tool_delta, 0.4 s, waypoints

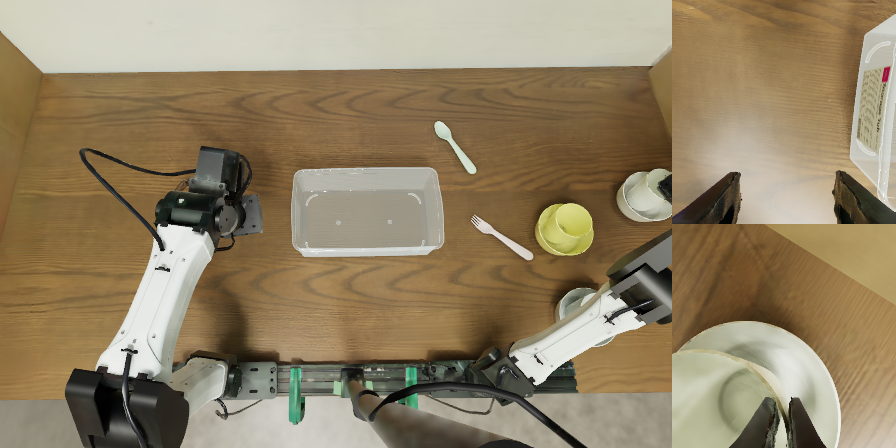R 728 832 339, 38 87 32, 54 7 -84, 7. L -179 750 264, 4 94 33, 99 -8 10, 45. Camera 922, 0 95 32, 100 0 0

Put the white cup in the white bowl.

R500502502500500500493 L500500500500500500501
